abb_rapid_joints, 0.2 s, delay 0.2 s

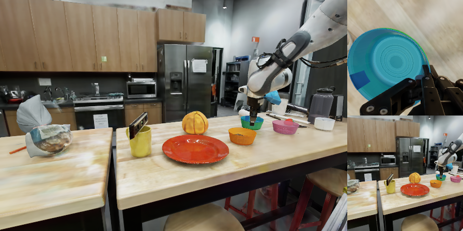R joints -7 -6 -19 -138 -19 145 -43, 467 -258 42, 13 -23 -96, -48 83 -27, 3. Camera 45 582 299, 78 -58 -24, -60 -80 -1
MoveAbsJ [-7.5,-6.0,-19.2,-138.2,-18.5,145.3,-43.1], vmax, fine, tool0;
g_MoveTo 3.3;

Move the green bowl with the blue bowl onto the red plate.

MoveAbsJ [-4.8,-14.6,-15.6,-137.9,-19.6,134.9,-37.8], vmax, fine, tool0;
g_MoveTo 0.0;
